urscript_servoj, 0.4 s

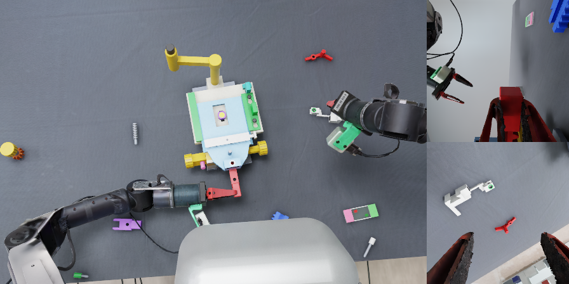R joints 39 120 -46 -27 -78 -68, 436 -283 217, 43 8 -90, 52 79 32, 55. L joints 7 144 -80 95 -28 46, 288 -13 89, -6 -100 0, 1 0 -100, 18. Camera 169 47 1035, 26 -3 -97, -10 -99 0
servoj([0.6854, 2.0973, -0.8087, -0.4667, -1.3627, -1.1789]) # right
rq_move(114) # right
servoj([0.1268, 2.5119, -1.3975, 1.6511, -0.4871, 0.8037]) # left
rq_move(209) # left

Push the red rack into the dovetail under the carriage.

rq_move(112) # right
servoj([0.1201, 2.5157, -1.4107, 1.6365, -0.4965, 0.8001]) # left
rq_move(217) # left
